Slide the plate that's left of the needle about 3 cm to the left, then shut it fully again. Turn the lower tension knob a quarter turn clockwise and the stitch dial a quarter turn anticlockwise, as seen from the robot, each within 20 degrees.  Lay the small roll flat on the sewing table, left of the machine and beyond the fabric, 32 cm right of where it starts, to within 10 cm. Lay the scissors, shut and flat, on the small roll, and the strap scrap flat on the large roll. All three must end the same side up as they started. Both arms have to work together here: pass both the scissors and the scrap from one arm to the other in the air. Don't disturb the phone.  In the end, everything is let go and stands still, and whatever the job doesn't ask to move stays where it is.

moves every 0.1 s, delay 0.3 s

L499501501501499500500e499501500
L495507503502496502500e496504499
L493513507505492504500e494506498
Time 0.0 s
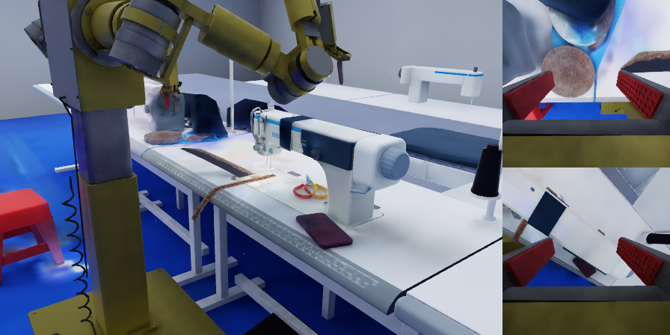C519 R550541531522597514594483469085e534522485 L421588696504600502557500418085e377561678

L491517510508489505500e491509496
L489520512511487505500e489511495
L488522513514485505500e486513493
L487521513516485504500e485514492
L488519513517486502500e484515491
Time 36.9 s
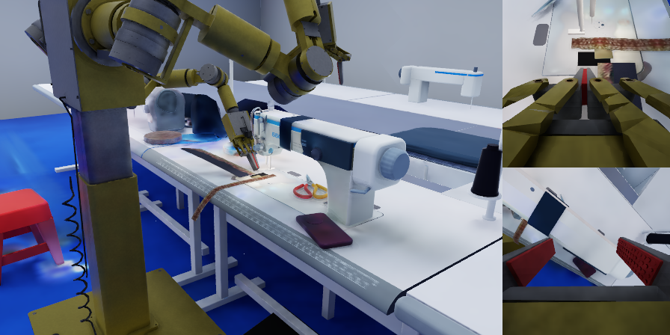C519 R550541531522597514594483469085e534522485 L507618597536578449418500443000e401553660

L500501500
L501501499
L501500498
L501500499
L501500499
L501500498
L501501498
L501500498
hold
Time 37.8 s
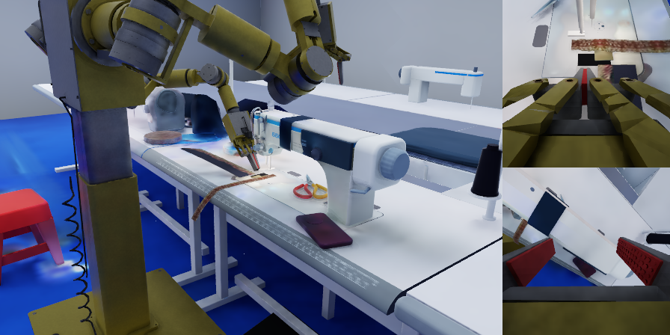C519 R550541531522597514594483469085e534522485 L507618597536578449418500443000e402553659

L500501499
L501500499
L501500499
L501500498
L502500498
L501500498
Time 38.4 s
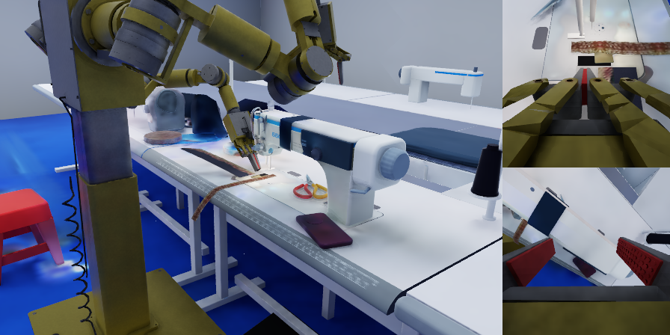C519 R550541531522597514594483469085e534522485 L508618596536578449418500443000e402553658

L501500498
L501500499
hold
L501500499
L501501498
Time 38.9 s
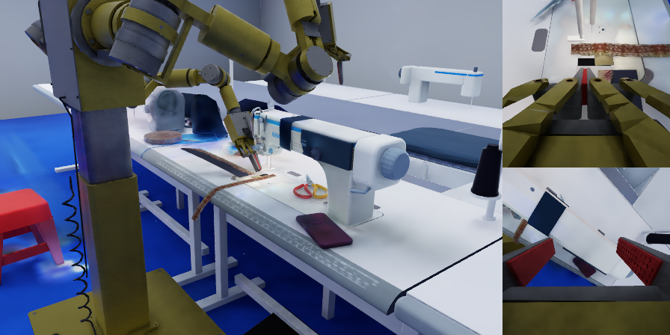C519 R550541531522597514594483469085e534522485 L509618595536578449418500443000e403552657

L501501498
L501500499
L501500499
L502500498
L501500498
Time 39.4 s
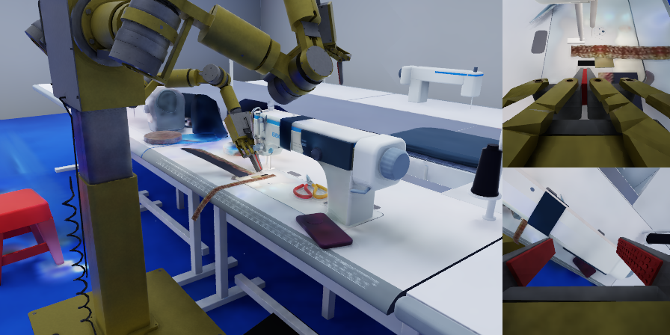C519 R550541531522597514594483469085e534522485 L509618594536578449418500443000e404552656

L501500498
L501500498
L501500498
L501500499
L502500498
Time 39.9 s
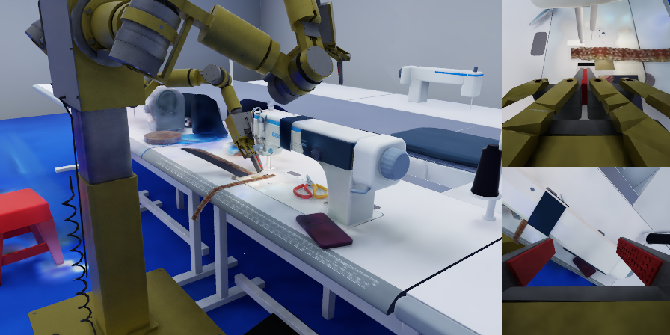C519 R550541531522597514594483469085e534522485 L510618593536578449418500443000e404551656

L502501498
L501500498
L501500499
L501500499
L501500498
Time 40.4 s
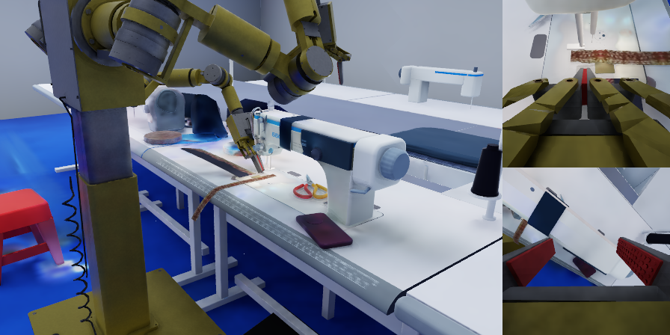C519 R550541531522597514594483469085e534522485 L511618592536578449418500443000e405551654

L501500498
L501500498
L500500500
L500500500
hold
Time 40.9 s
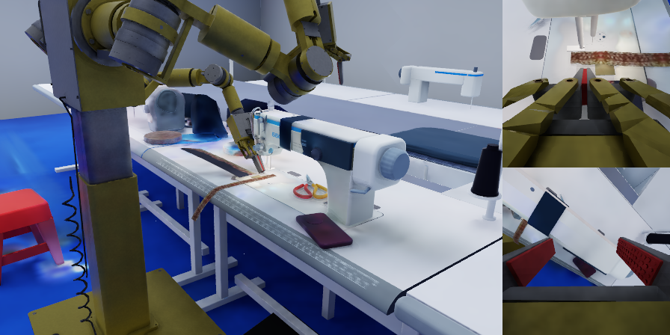C519 R550541531522597514594483469085e534522485 L511618591536578449418500443000e406551654

L500499500
L499499500
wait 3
L500493501
L500487501
L495482507500500500540
L490478514500500500540
L487475520500500500537
L486472522500500499517
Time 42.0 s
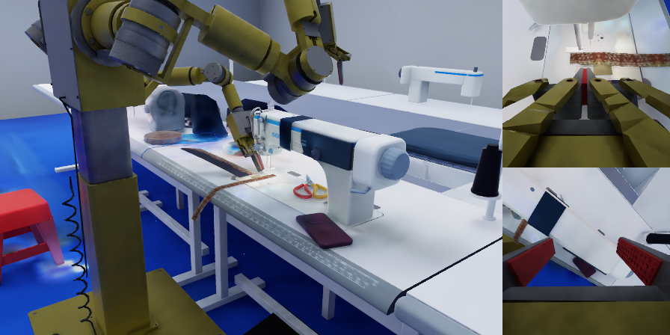C519 R550541531522597514594483469085e534522485 L511616591535578449418500443000e406550654

L493483513
L499497503
hold
hold
hold
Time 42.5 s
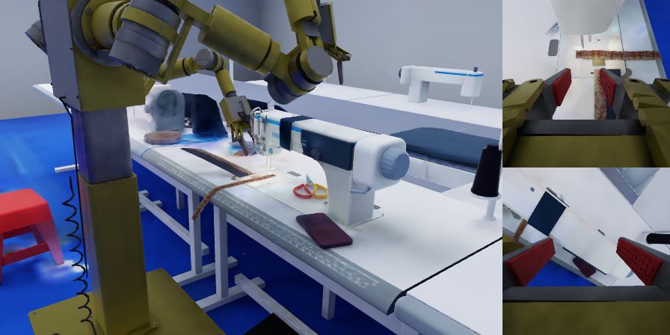C519 R550541531522597514594483469085e534522485 L505605600536578449418500443043e401550664

L495497499500501501500e499501500
L482492496499505501500e495505501
L467484495497509501500e489511503
L454479497497512501500e484515504
L449477501498514499500e482517503
L445477506499515498500e480518503
L449481510500513498500e482515502
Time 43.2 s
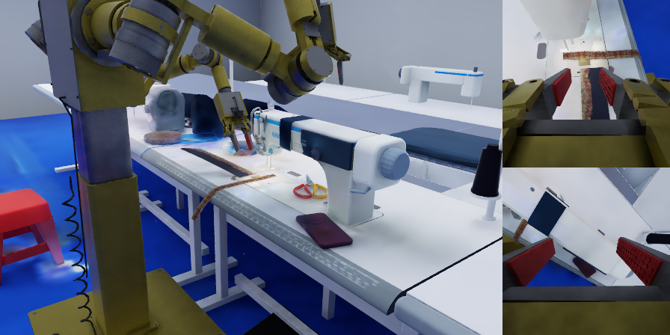C519 R550541531522597514594483469085e534522485 L494600598529578444413498452043e399553664

L459486510500510498500e485512502
L477493507500506498500e491507501
L492497503e497503500
L498499501
hold
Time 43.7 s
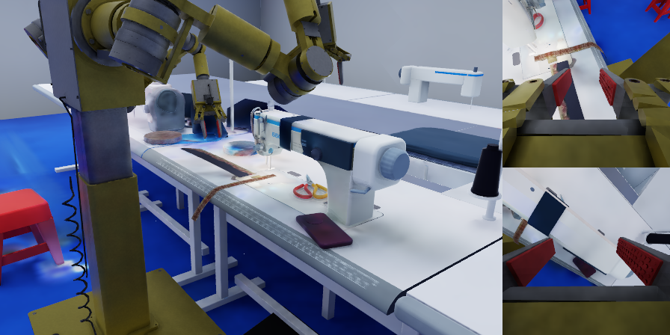C519 R550541531522597514594483469085e534522485 L470590601517577438404499472043e391560666

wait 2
R503499499501503501500e500500499
R510498494503511504500e501499496
R519496488506522509500e502498492
R526495482508531513500e502497489
R530495475510538516500e502497487
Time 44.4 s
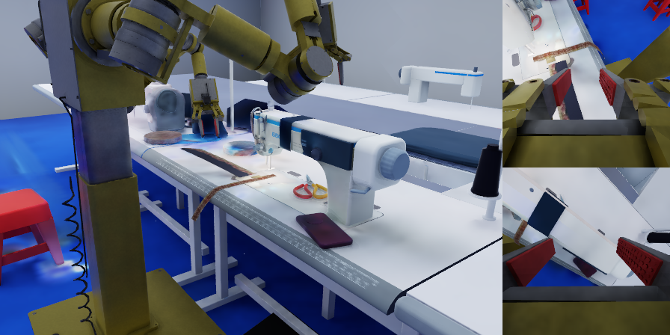C519 R550542531521597514592485465085e534522484 L468589602517577438403500474043e390561666

R531497471512543520500e502497484
R529500468513545525500e502496483
R524502467513545527500e502496484
R518504469513544530500e501497484
R512506473513540532500e501497485
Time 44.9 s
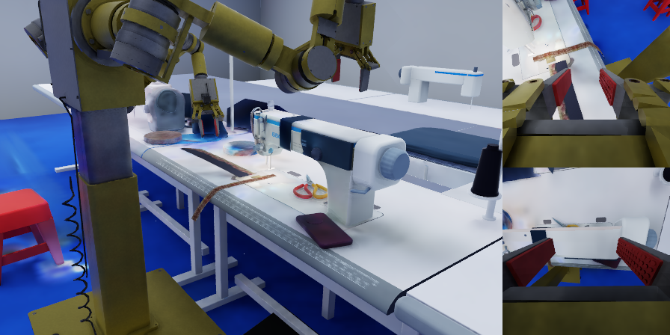C519 R564540519503597523548519415085e535521478 L468589602517577438403500474043e390561666

R507506478513536532500e500497486
R502506484512530531500e500498488
R499505490511524528500e500498490
R497503496509517523500e500498493
R497501498506511517500e500498495
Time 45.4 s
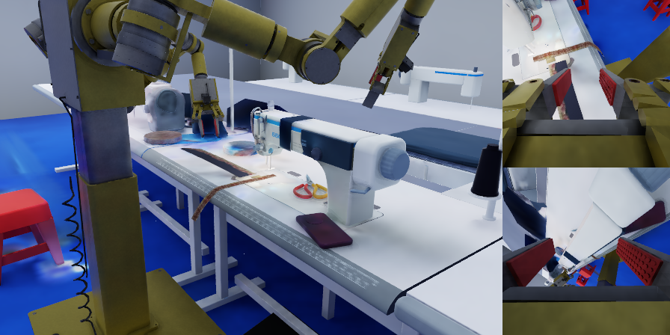C519 R571543504478582553459541419085e535519470 L468589602517577438403500474043e390561666

R498500499504506510500e500499496
R499500500502502504500e500500498
hold
hold
hold
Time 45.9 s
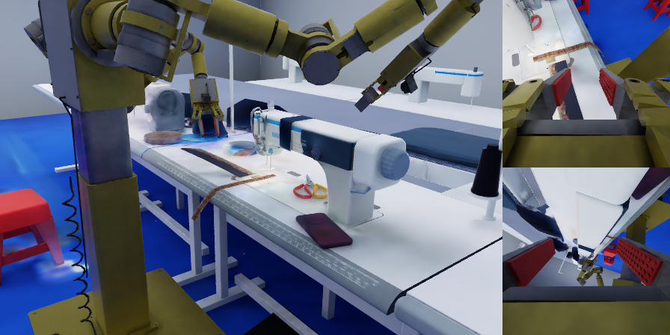C519 R570545503469566569429532437085e535519467 L468589602517577438403500474043e389561666

hold
R501500498500502500500e500500500
R504501494500505502500e500501499
R507502490499509504500e500500497
R509503485499513506500e500500496
R511505480500517509500e499500494
R512507475501520512500e499500492
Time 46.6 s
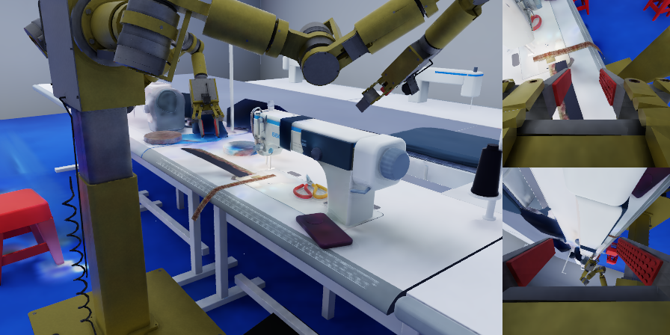C519 R571545501471565570425530441085e535519467 L468589602517577438403500474043e389561666

R512509472501523514500e499500492
R510511469502525516500e499501492
R507513468503526519500e499500492
R504515469504527522500e499500492
R500517470505527524500e499500492
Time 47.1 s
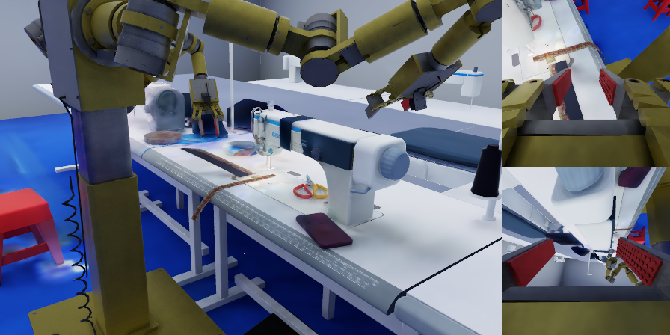C519 R576549488485560579404510474085e535519463 L468589602517577438403500474043e389561666

R495518474507526526500e499499493
R491518478509526527500e499498493
R488518484510524528500e500498494
R485517489511521530500e500497492
R482515496512518530500e500496492
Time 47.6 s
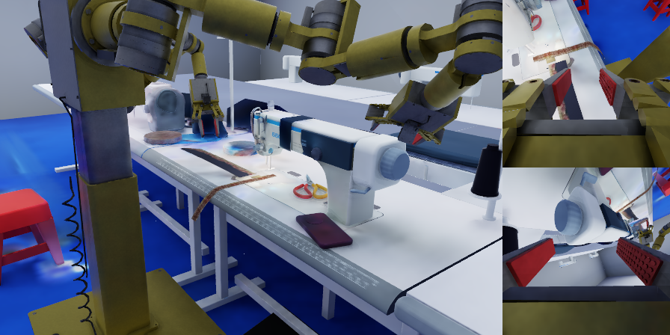C519 R577557474501551586406471518085e534519459 L468589602517577438403500474043e389561666

R480512501514516530500e500495493
R480508506514513529500e500495493
R481504510514511528500e501494494
R481501513514509526500e501493494
R483497515514506524500e501493494
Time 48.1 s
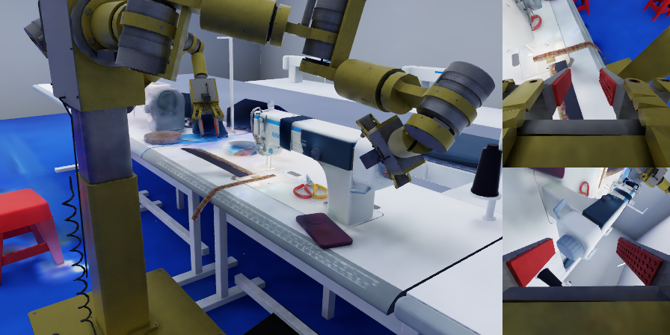C519 R566566470511534594456417535085e534517455 L468589602517577438403500474043e389561666

R485494517514504522500e501494494
R486492516513502520500e501494494
R487491514511500517500e501494495
R490491512509500513500e501494496
R492492510507500510500e501495497
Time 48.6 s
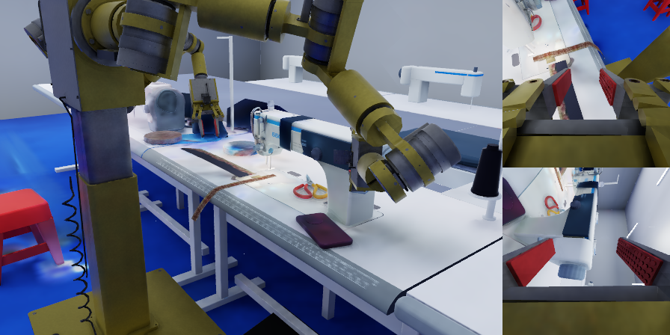C519 R557565478511514598504401514085e534513453 L468589602517577438403500474043e389561666

R495493507505499507500e500497498
R498496504503499504500e500498498
Re500499499
hold
hold
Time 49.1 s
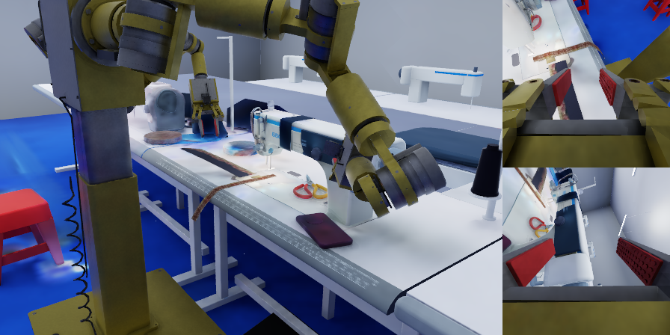C519 R553561483509502600524403500085e535511451 L468589602517577438403500474043e389561666

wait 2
R499501501500501501500e500501500
R498505503502503504500e500504501
R497510507504506507500e500509501
R494515510506510511500e499513502
R492518512508512515500e499517502
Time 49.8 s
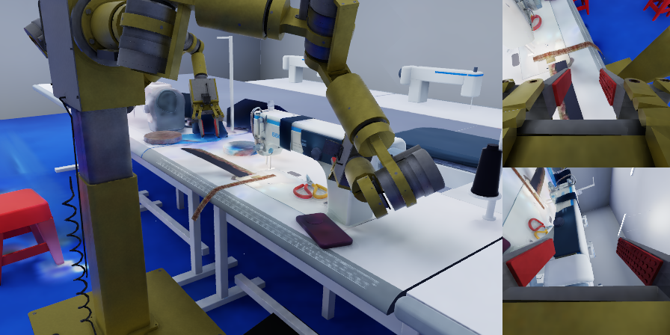C519 R552561484510501600526403499085e535511451 L468589602517577438403500474043e389561666

R490520515509513517500e498519502
R487522517511515520500e497521501
R485521518512516522500e496523500
R484521520513516524500e496523500
R483518521514516525500e495524498
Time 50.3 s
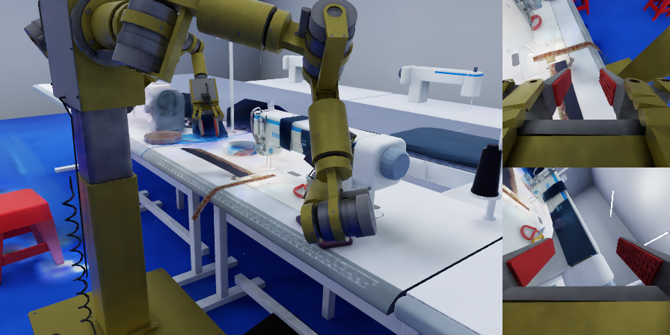C519 R549570490531492595547414478085e534519451 L468589602517577438403500474043e389561666

R484515521514516525500e494523497
R486511520514515523500e493522496
R487507519515515523500e492522495
R489504517515514521500e492520494
R493501515514512518500e493517494
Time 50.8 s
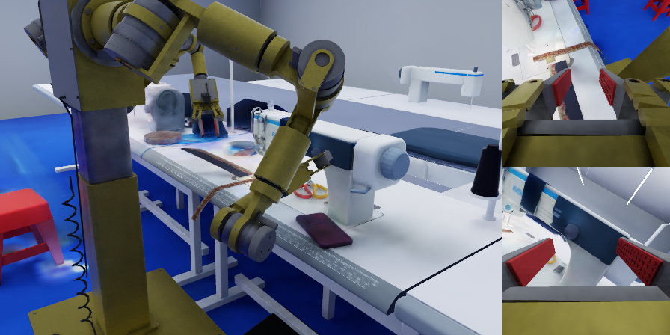C519 R541579501562491578565451443085e531531450 L468589602517577438403500474043e389561666

R495499511512510516500e494513494
R497497509510508513500e495510495
R498498506507506509500e496508496
R499499504504504505500e497505497
Re499501499
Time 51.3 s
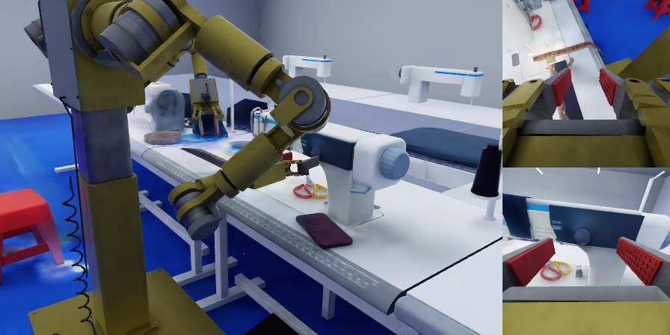C519 R537580509580497560560491421085e528540447 L468589602517577438403500474043e389561666

hold
hold
hold
hold
R507501506e503495500
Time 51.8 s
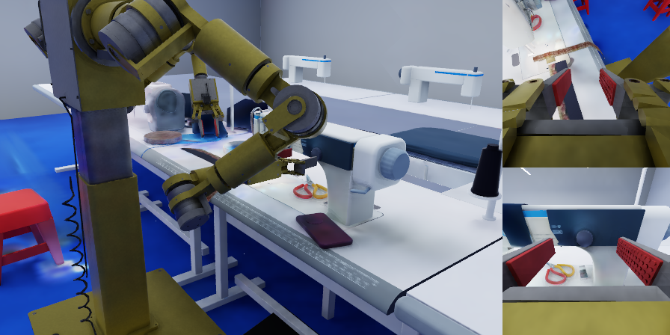C519 R537579510582499557557499418085e527541446 L468589602517577438403500474043e389561666

R521503517e507487501
R525502518e508486502
R512499508e504493501
R503499501
hold
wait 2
